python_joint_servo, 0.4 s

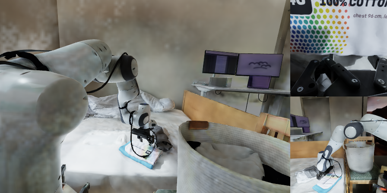R joints 15 62 -8 -91 11 160 5, 685 86 15, 14 -2 -99, 4 100 -1, 75. Camera -73 -303 552, 86 48 -17, 49 -87 5
arm.servo_j([0.269, 1.075, -0.137, -1.582, 0.190, 2.800, 0.089])
arm.gripper.move(0.075)

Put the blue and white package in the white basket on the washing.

arm.servo_j([0.218, 1.046, -0.109, -1.613, 0.191, 2.778, 0.037])
arm.gripper.move(0.082)
